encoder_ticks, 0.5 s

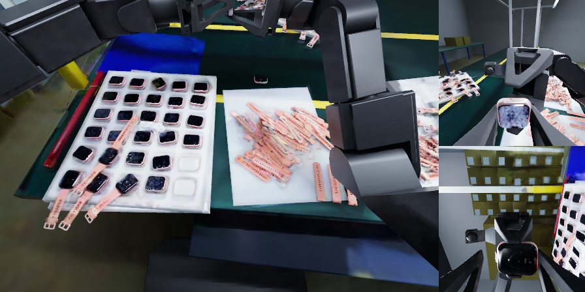R joints -45 7 14 -87 -110 -38 64, 639 0 296, 15 99 2, 1 1 -100, 62. L joints 69 -34 -73 77 73 -38 0, 638 13 291, 21 -98 1, -98 -21 -1, 36. Torso joints 140. Base. Camera 219 26 464, 51 0 -86, 0 -100 0
1541,2132,2208,1058,795,1621,2772,62,2838,1659,1219,2927,2874,1618,2042,36,140,0,0,2048

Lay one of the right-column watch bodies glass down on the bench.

1545,2130,2214,1053,802,1613,2768,34,2840,1660,1219,2924,2873,1612,2039,25,140,0,0,2048
